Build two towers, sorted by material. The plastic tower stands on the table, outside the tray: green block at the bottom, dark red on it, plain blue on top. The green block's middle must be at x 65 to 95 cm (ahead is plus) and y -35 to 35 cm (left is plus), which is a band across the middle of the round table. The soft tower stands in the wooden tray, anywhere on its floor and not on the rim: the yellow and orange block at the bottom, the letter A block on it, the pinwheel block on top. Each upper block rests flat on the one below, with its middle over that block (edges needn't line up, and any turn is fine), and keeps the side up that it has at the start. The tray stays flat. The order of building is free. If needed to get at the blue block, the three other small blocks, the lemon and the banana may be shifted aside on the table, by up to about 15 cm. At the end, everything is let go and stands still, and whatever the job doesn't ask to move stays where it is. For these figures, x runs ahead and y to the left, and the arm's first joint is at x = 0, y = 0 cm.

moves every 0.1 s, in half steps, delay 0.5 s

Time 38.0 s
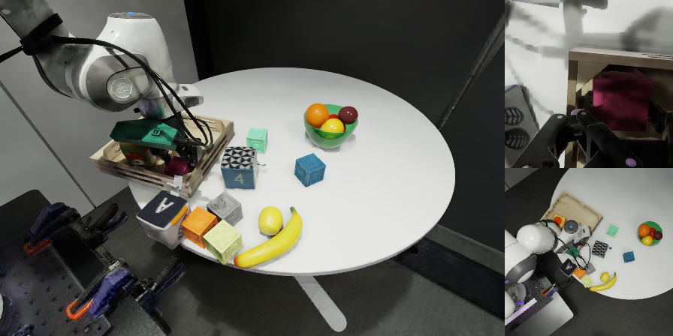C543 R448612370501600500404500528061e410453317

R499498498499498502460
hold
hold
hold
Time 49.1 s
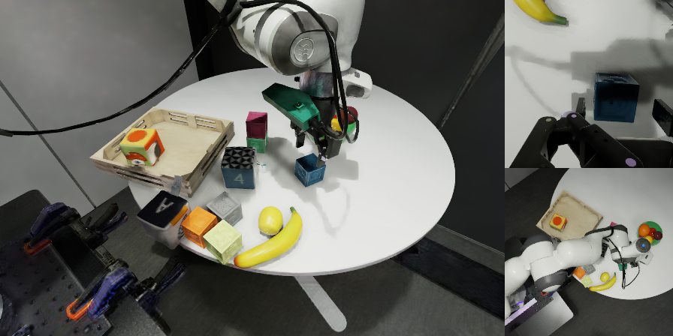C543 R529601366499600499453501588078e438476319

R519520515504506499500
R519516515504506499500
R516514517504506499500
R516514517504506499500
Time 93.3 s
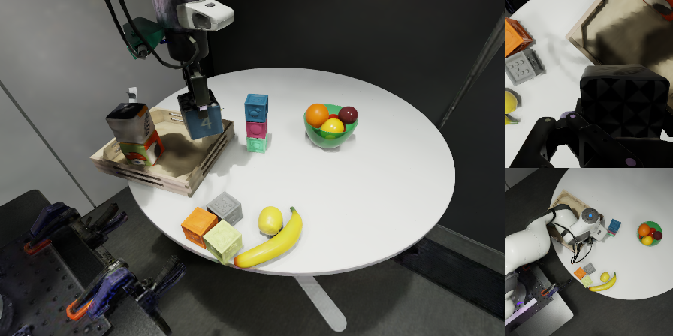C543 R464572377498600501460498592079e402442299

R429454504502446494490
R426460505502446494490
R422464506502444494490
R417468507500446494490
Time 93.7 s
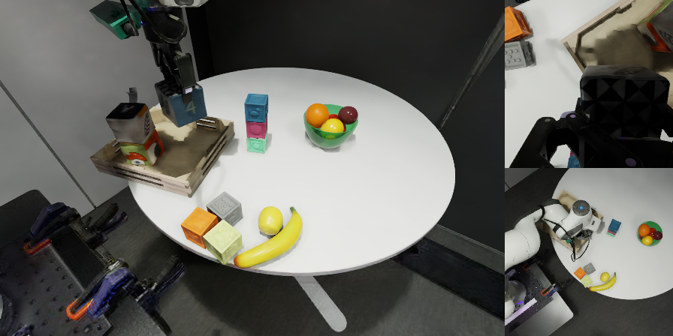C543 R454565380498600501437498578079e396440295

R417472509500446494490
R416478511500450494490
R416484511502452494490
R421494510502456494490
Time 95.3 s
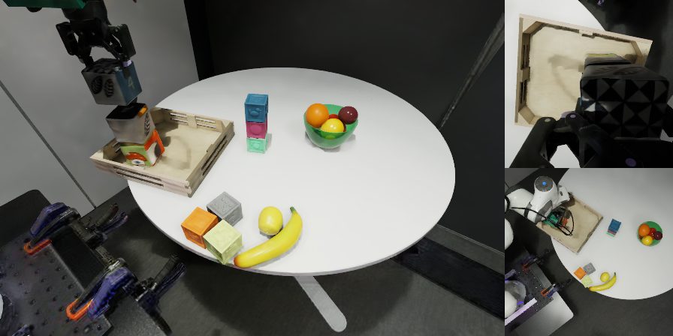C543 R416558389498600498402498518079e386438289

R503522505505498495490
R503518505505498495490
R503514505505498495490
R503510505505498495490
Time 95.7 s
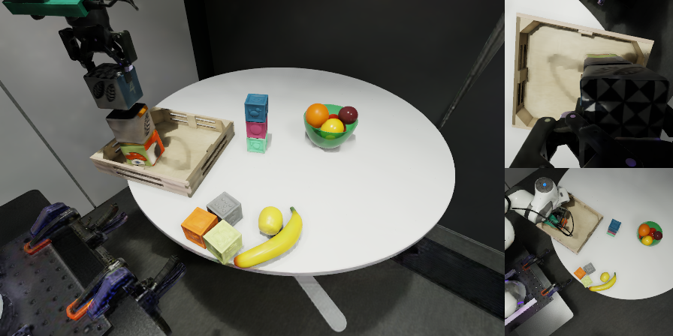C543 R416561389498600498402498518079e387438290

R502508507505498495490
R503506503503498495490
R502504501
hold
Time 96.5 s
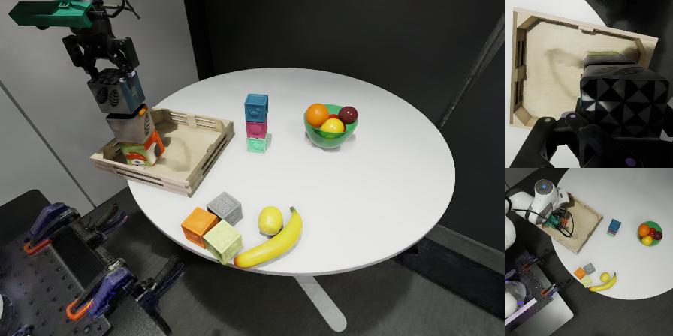C543 R416564390499600500401499517079e387438291

hold
hold
hold
R500498500500500500514
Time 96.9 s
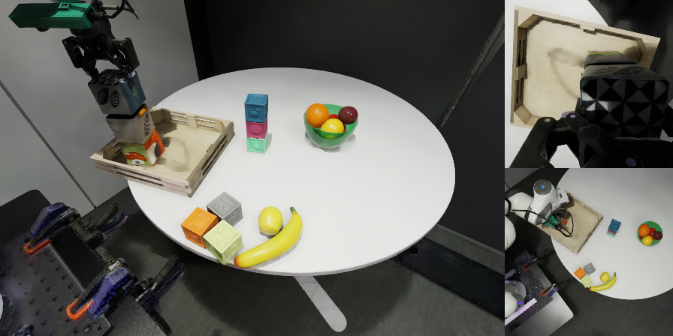C543 R416565390500600501401500516079e387438291

R500498500500500500509
R500498500500500500509
R500498500500500500505
hold
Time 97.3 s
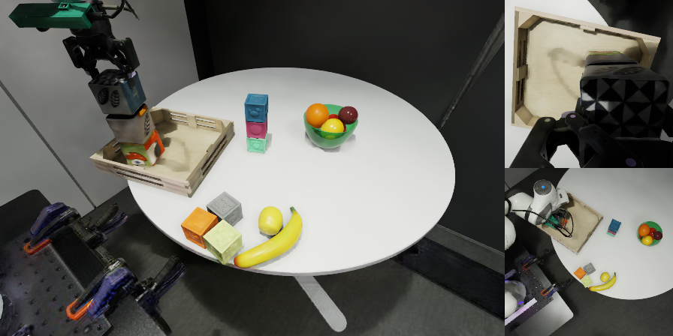C543 R416565390500600501401500517079e387438291

hold
hold
hold
hold
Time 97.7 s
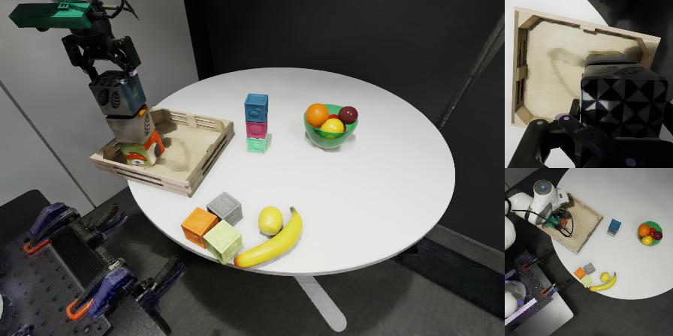C543 R416565390500600501401500517088e387438291

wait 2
R500488500
R500478500
R501464498
R499454498
R499442496
R497434495
R497426495
R497422497
R497426497
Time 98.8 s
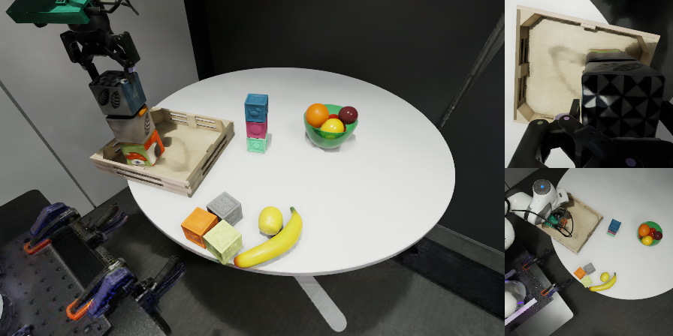C543 R417562390501600502401500517088e387438290

R494434498
R494458498
R494478498
R494494498497498505500
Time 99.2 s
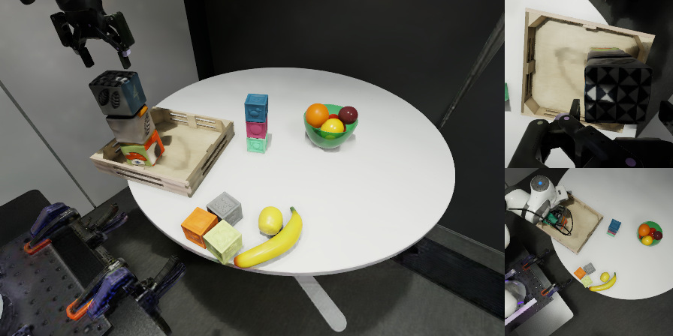C543 R417553390501600502401501517088e385437285

R494500498497498505500
R493500502
R495500505
R497500505
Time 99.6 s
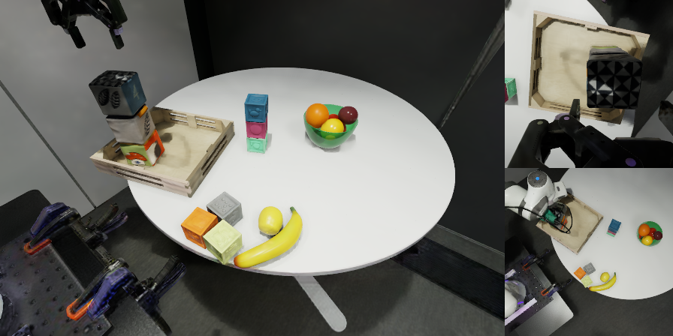C543 R417544390502600502402502517088e383437281

R498502506
R501504504
R501504502
hold
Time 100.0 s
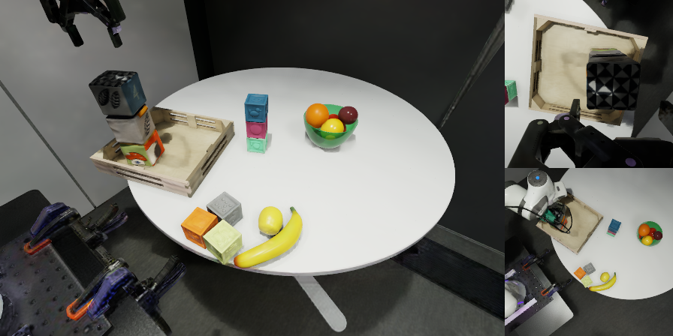C543 R417543389501600501402501518088e383437280

hold
hold
hold
hold
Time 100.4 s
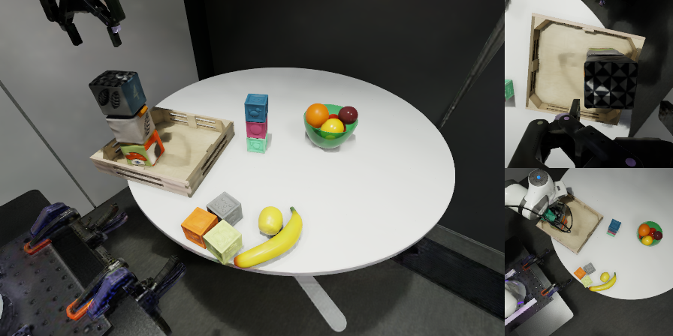C543 R416543390500600501401500517088e383437281

hold
hold
hold
hold
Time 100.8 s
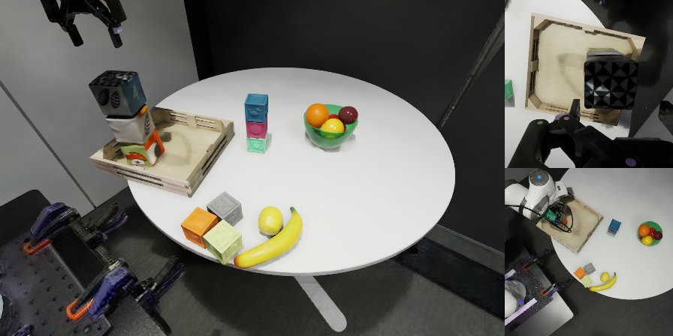C543 R416543390500600500401499516088e383437281

hold
hold
hold
hold
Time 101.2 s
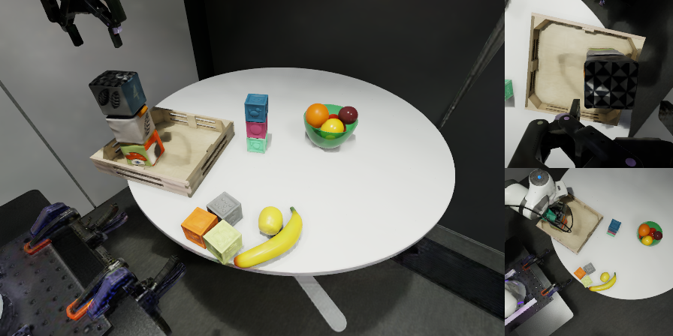C543 R416543390500600500401499516088e383437281

hold
hold
hold
hold
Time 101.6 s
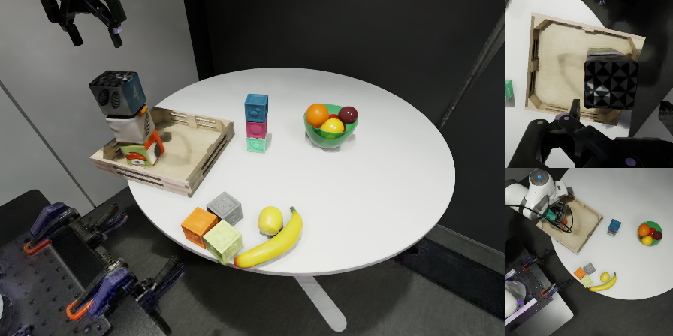C543 R416543390500600500401499516088e383437281

done
